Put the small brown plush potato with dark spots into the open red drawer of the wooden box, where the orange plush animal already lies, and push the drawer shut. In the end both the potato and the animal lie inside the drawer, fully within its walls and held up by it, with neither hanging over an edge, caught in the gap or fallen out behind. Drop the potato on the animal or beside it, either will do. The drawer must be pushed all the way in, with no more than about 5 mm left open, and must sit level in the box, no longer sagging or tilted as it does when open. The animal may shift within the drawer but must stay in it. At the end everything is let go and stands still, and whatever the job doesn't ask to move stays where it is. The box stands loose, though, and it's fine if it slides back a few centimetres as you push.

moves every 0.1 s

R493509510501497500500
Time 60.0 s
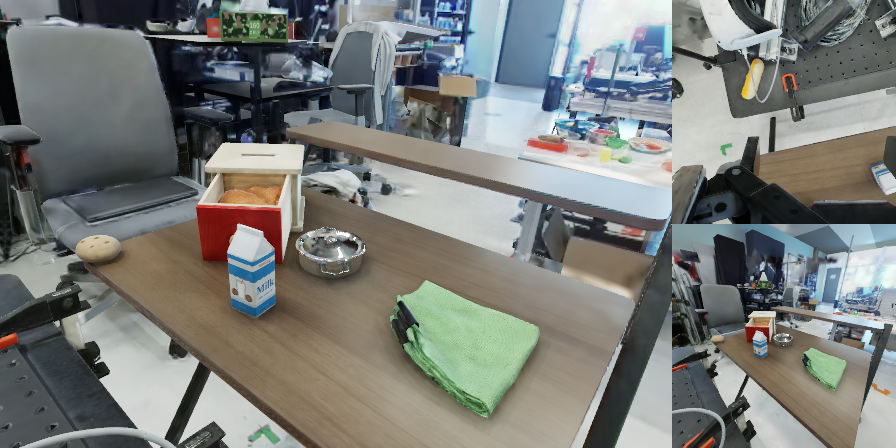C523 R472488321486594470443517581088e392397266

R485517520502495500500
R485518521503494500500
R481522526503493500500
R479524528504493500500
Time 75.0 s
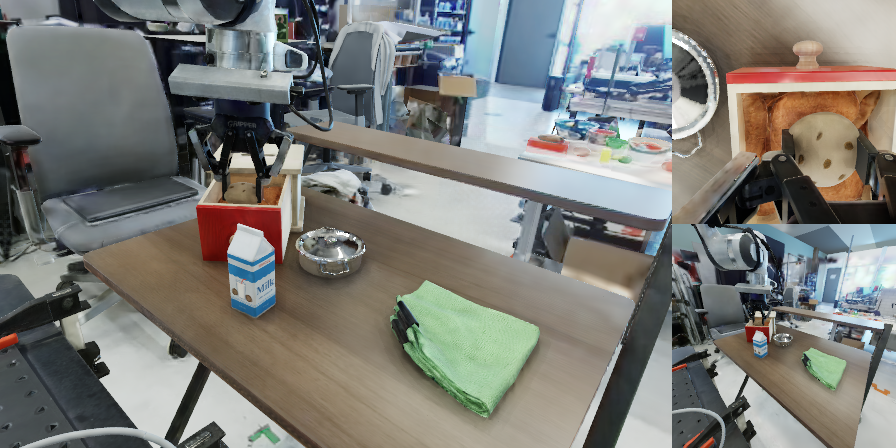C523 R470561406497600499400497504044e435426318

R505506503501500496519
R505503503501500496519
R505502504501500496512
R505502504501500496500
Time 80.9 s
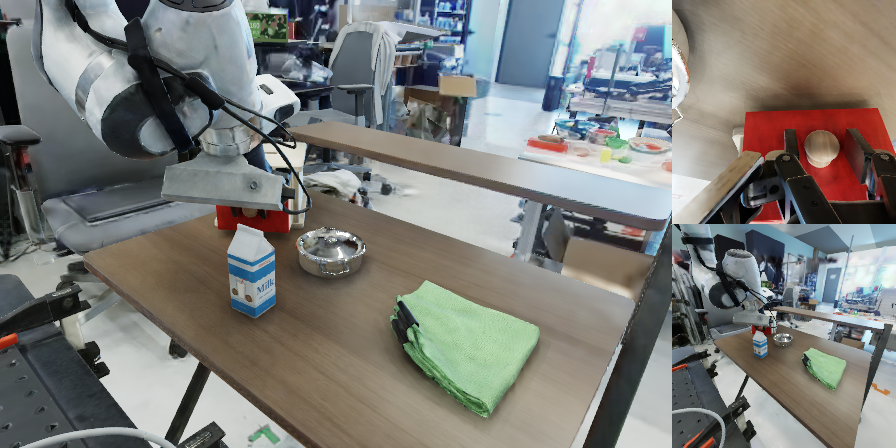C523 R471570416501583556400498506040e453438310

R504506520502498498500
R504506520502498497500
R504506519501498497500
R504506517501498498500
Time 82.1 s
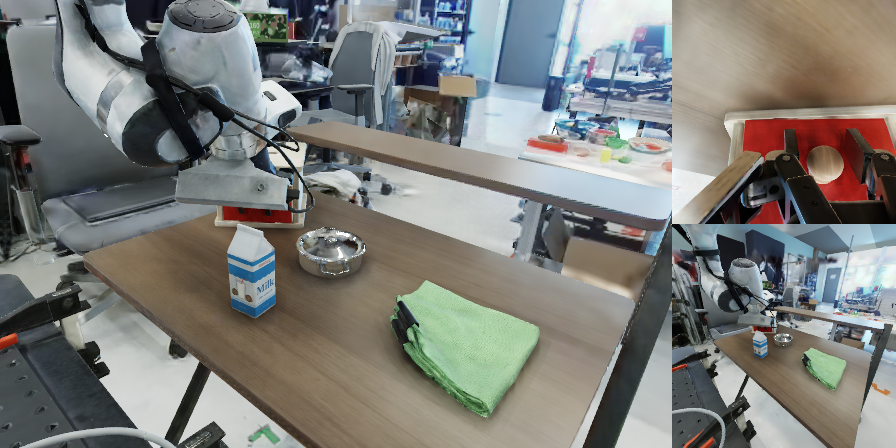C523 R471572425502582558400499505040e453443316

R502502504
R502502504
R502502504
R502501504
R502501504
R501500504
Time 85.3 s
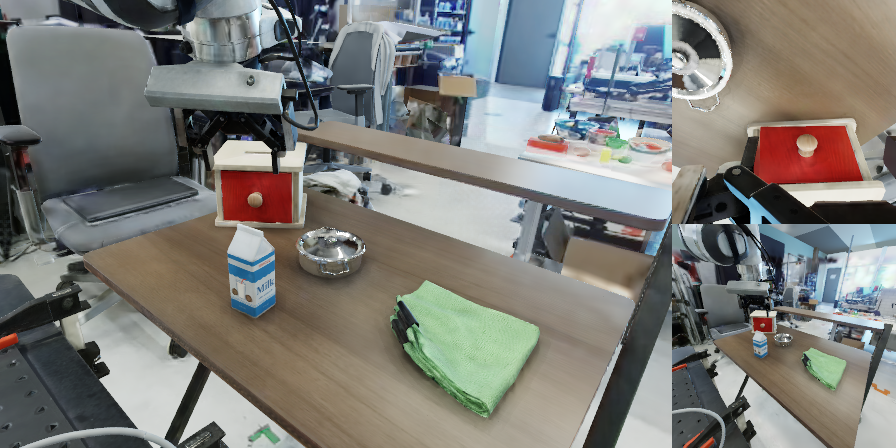C523 R471551405501594534400500504087e433416306

R500502502
R501503502
R501503502
R501502502
R501502502
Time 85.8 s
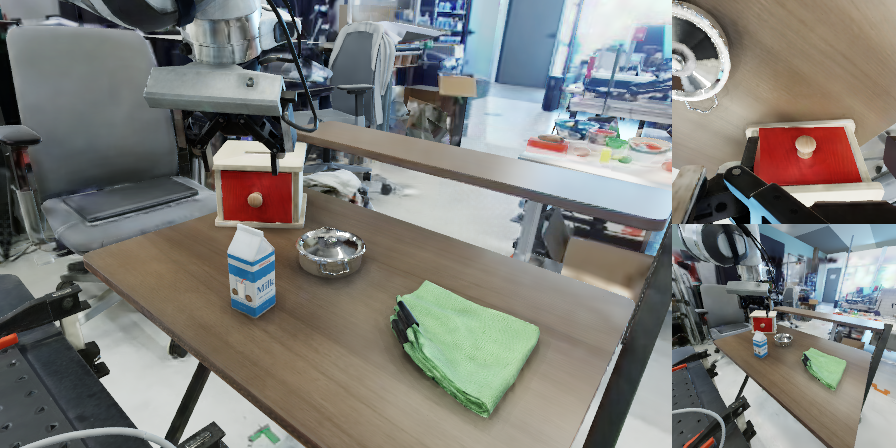C523 R471551404501594534400499504087e433416306

R502501503
R502500503
R502499503
R501499502
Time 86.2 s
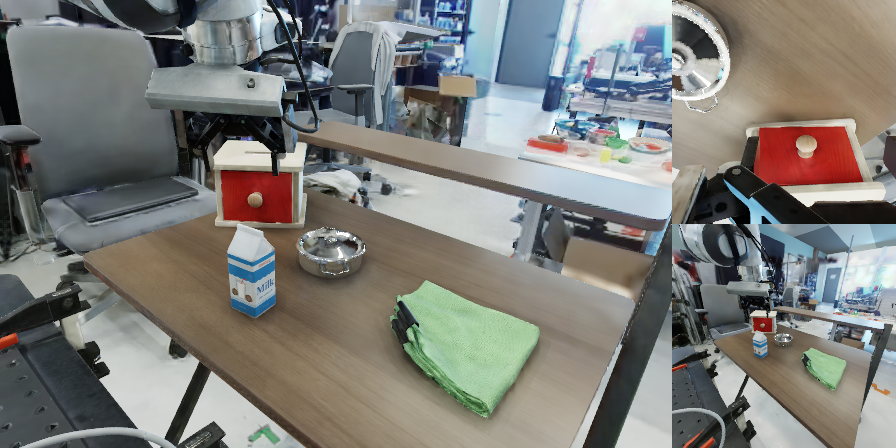C523 R471552405501594534400499505087e433416306

hold
hold
hold
hold
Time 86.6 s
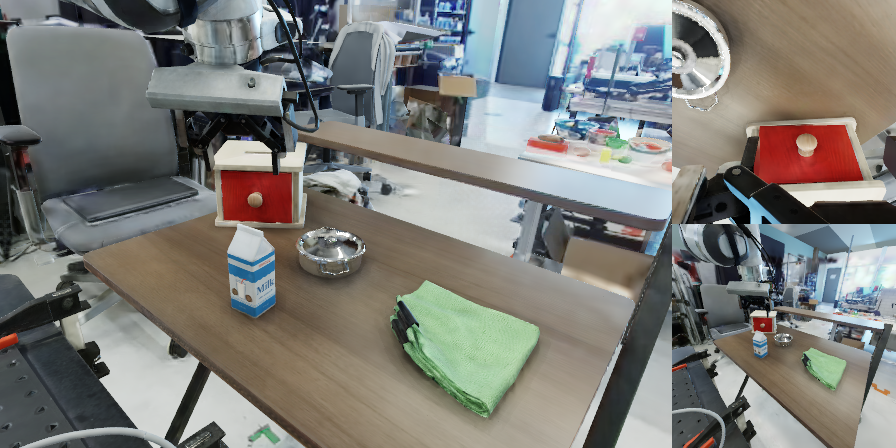C523 R471551405501594534400499505087e433416306

hold
hold
hold
hold
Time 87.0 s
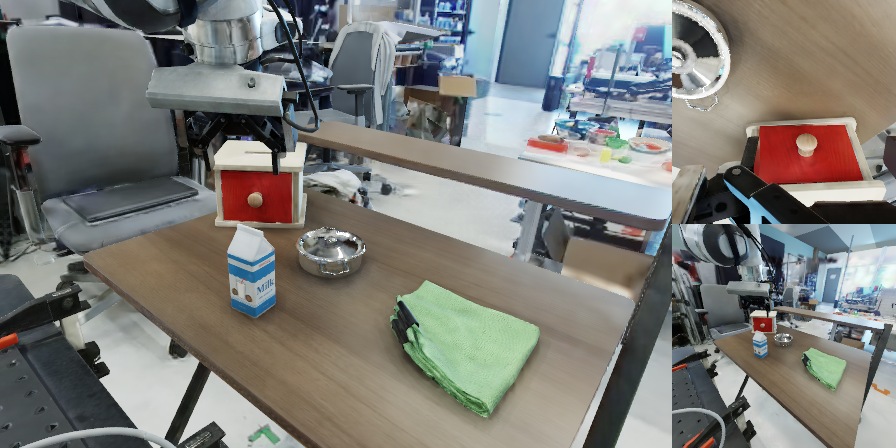C523 R471551405501594534400499505087e433416306

hold
hold
hold
hold
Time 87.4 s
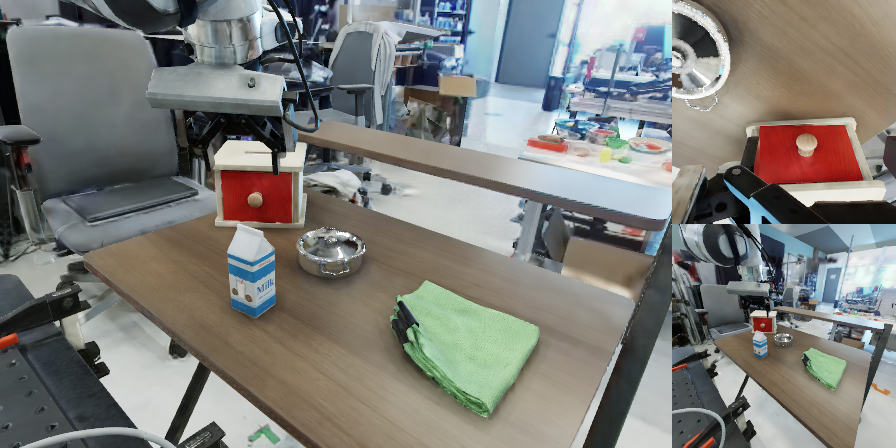C523 R471551405501594534400499504087e433416306

done
